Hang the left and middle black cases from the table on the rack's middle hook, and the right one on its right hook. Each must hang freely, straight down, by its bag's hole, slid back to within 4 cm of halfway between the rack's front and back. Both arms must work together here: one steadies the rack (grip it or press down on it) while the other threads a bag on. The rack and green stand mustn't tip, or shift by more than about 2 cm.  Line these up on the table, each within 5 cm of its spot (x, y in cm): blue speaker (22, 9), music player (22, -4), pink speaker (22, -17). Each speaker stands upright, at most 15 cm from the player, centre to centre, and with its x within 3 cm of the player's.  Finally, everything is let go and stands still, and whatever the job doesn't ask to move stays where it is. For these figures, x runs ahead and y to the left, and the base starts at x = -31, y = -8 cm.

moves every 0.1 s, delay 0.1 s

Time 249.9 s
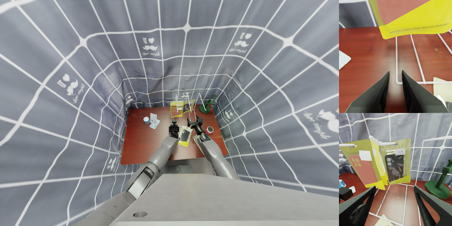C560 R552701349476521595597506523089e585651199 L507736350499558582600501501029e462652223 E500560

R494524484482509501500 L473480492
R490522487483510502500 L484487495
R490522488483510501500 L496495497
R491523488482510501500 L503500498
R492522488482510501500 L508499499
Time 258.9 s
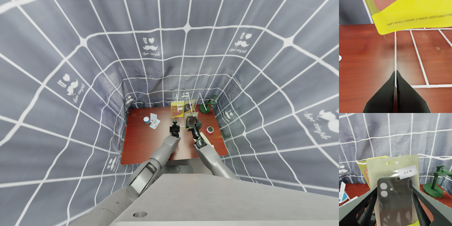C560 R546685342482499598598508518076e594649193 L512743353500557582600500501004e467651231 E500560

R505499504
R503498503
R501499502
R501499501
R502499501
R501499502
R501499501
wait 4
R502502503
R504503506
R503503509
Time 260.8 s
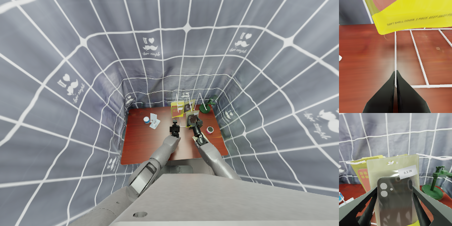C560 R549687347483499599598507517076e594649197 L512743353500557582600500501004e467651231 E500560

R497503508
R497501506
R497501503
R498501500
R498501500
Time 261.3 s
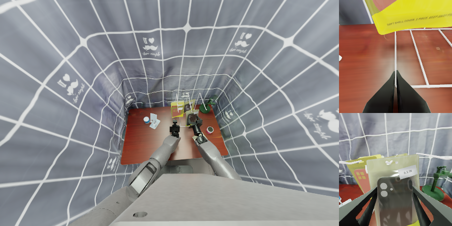C560 R549687349483499599598508517075e593650200 L512743353500557582600500501004e467651231 E500560

R498501500
R497501499
R498501499
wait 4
R496502505502499501490
R493504510504498502490
R494504516505497502490
R497501520506496502490
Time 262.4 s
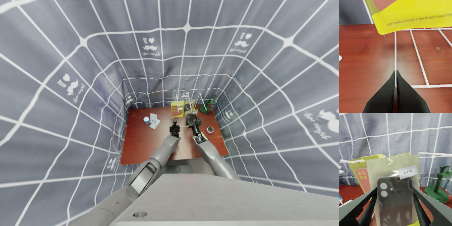C560 R546689352479493598597509522075e591651205 L512743353500557582600500501004e467651231 E500560

R501499522507496502490
R502499522507497502490
R501499522507497502490
R499499522507496502490
R499499521506497502490
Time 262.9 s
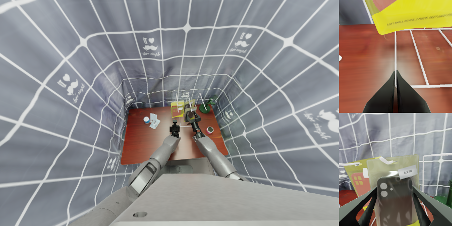C560 R546689360473482595595510529075e588651214 L512743353500557582600500501004e467651231 E500560

R500498519504498501490
R500498516503499501490
R500499509e488501507
R500500507e487502505
R499501507501500501490
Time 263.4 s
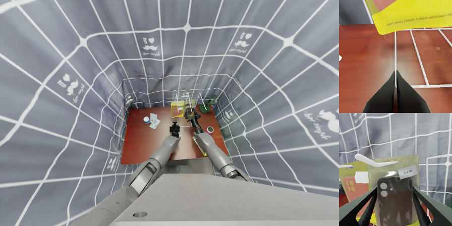C560 R547688367472477593595510531075e585651223 L512743353499557582600500501004e467651231 E500560

R498501507
R501501509502499500490
R502498511
R502498509501499500490e490500507
R501499505501500501514e490501502
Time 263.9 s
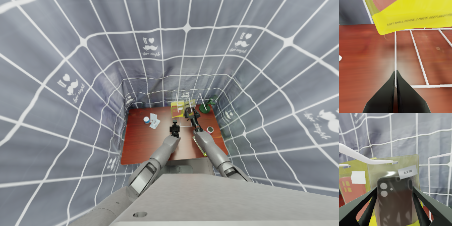C560 R546688370469474592594509534075e582651226 L512743353499557582600500501004e467651231 E500560

R499501501500501501514
R497501499500500500511
hold
R502501500
hold
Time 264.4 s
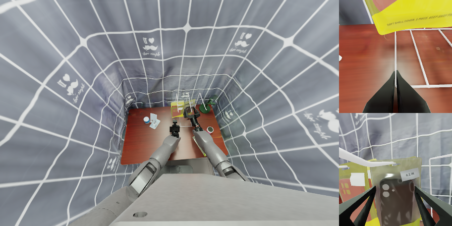C560 R545688370470474592594510534088e581652225 L512743353499557582600500501004e467651231 E500560

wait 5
R504501488
R508501476499499500500
R511506464493499498500
R516515459487499495500
R514513465488499495500e519499457
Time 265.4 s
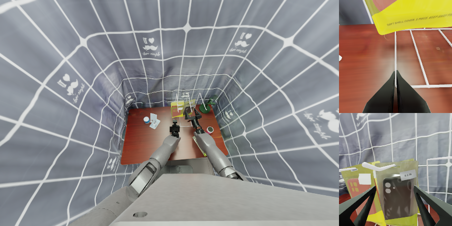C560 R549689359469484594594511533088e586651214 L512743353499557582600500501004e467651231 E500560

R512510467489498495500e518496461
R512509467487498495500
R504504471490497496500
R511512470488497494500
R514521469484498493500
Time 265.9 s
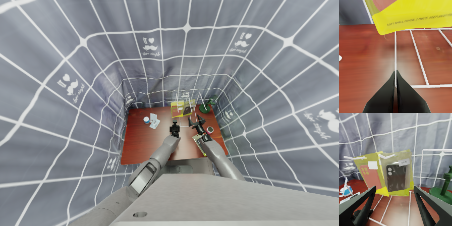C560 R553693348466504594594510534088e596649199 L512743353499557582600500501004e467651231 E500560

R510512478490498495500
R511514480490498495500
R511520479487497493500
R512523477484496491500
R515528476484497490500
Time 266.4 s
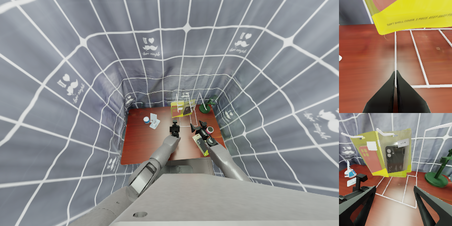C560 R558701337463529588593507536088e605645192 L512743353499557582600500501004e467651231 E500560

R516530477484497490500
R512529477484496491500
R511527478483496491500
R513526479484496491500
R513526480484496491500
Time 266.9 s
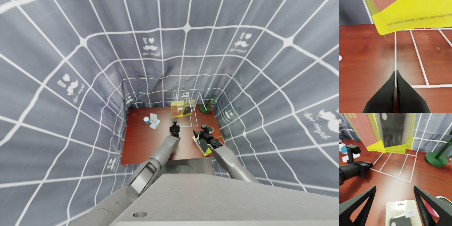C560 R566716327467559574592503539088e613642191 L512743353499557582600500501004e467651231 E500560

R513527480484496491500
R513527481484496491500
R514525483485496491500
R511515491491497494500
R509513492492498495500e501501506
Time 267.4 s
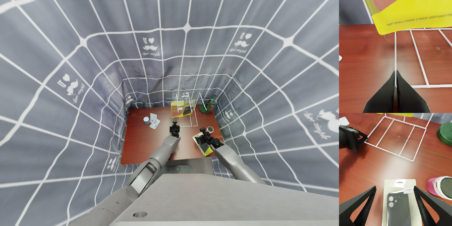C560 R571728316473581553590501545088e618640194 L512743353499557582600500501004e467651231 E500560

R508516490491498495500e500501506
R508518488490498495500
R505510494494498497500
R503507496496498497500
R506508496496499497500
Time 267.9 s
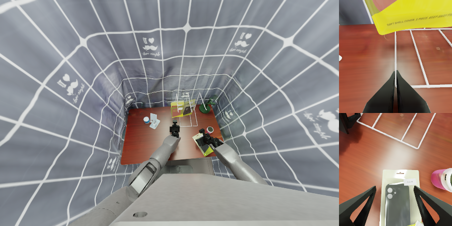C560 R574734312477588542588501547088e618640197 L512743353499557582600500501004e467651231 E500560

R506509495495499497500
R504508495495499497500
R503507496496499498500
R504506497497499498500
R505507497496499498500
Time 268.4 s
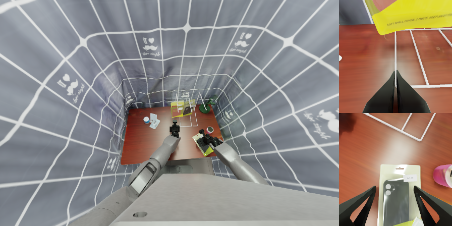C560 R575737310480591536588500548088e619640198 L512743353499557582600500501004e467651231 E500560

R504506496496499498500
R502503499
Re505498504
Re505498503
R502501500
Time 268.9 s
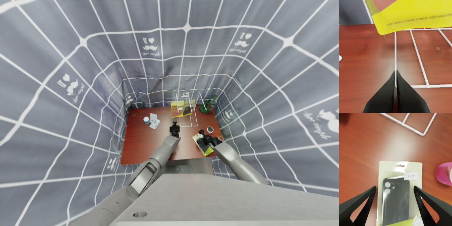C560 R575738308481593532587501549088e619640200 L512743353499557582600500501004e467651231 E500560

R503500502
R502501501
R501500501
hold
hold
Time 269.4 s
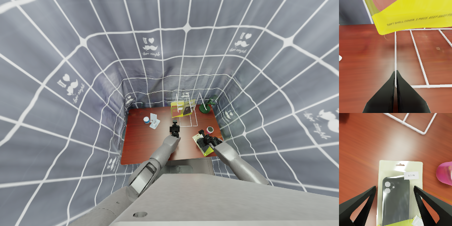C560 R576738309481593532587501549088e620640201 L512743353499557582600500501004e467651231 E500560

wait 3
R500503501499500499500
R500506501497500498500
R499508502496501498500
R499507502496501498500
R497508501497501499500
R496508500
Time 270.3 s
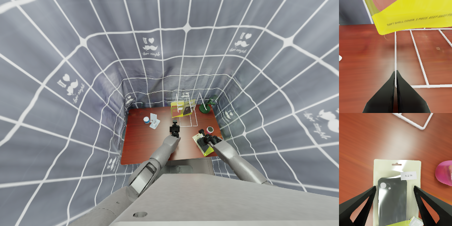C560 R578741310485595528588500548088e619640204 L512743353499557582600500501004e467651231 E500560

R497509499e501500507
R498508499e503499507
R498506500
R503504502
R503503501500500499473
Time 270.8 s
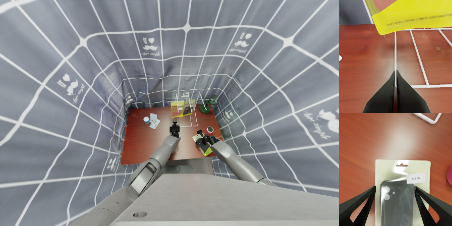C560 R575745309484595526588502548088e618641206 L512743353499557582600500501004e467651231 E500560

R503502501500500499473
R498500501501500499484
R492499500501500499489
R482499501501500499489e496502503
R475499500500500500489e494504504
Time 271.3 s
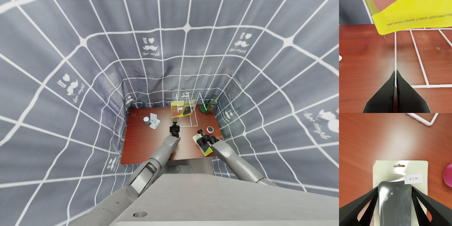C560 R576744310488595528588498547072e618641206 L512743353499557582600500501004e467651231 E500560

R475499499
R483494500501500502490
R489490499502500502490
R492481499505500503490
R495476497506500504490
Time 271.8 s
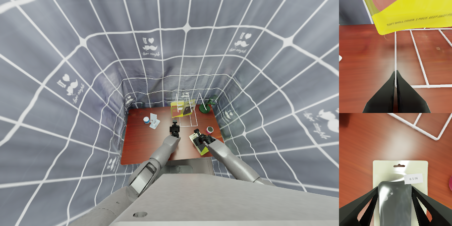C560 R566738312483593533588500548072e617641206 L512743353499557582600500501004e467651231 E500560

R498485494503500503490e513493490
R500497494e508496497
R501502497
hold
hold
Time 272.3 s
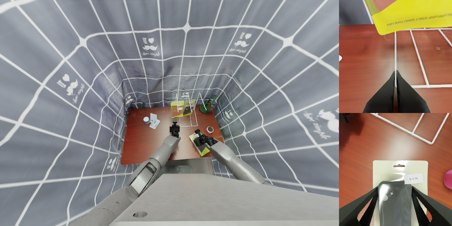C560 R566736310481592534588501548072e620639202 L512743353499557582600500501004e467651231 E500560

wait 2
R494483506508501503490
R489467511515502505490
R488459510518503507490
R490465503516502507490
R496470504516502507490
R503470508516502507490
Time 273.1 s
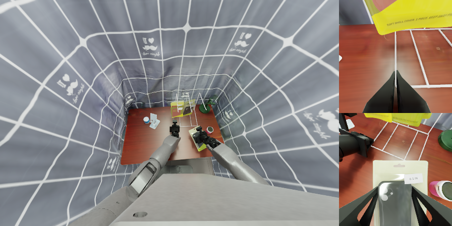C560 R562718318473575560590498543072e622638195 L512743353499557582600500501004e467651231 E500560

R509469513517502507490
R512470514517502506490
R514472514517503506490
R513474513517502507490
R513474513517502507490
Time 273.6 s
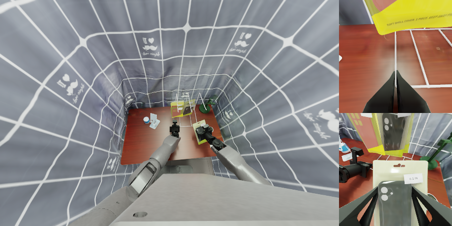C560 R568700328468545583593497537072e624636190 L512743353499557582600500501004e467651231 E500560

R514475515516502506490
R515476516516503506490
R514475516517503507490e489506498
R511477518517503507490
R508480520517503507490
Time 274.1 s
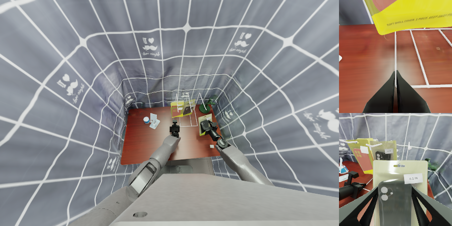C560 R576687337469517594595496532072e622637190 L512743353499557582600500501004e467651231 E500560

R503490517512501506490
R501493516508501504490
R501495513506501502490
R500496510505501502490
R499499508504501502490
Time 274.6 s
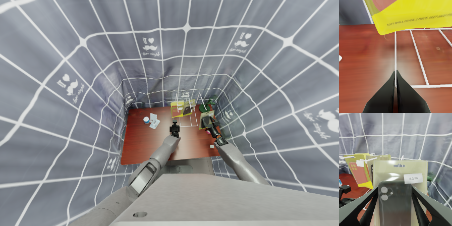C560 R577683344470500596595498530072e616640194 L512743353499557582600500501004e467651231 E500560

R499499507504501502490
R499499507504500502490
R499498506503500501490
R499499504
hold
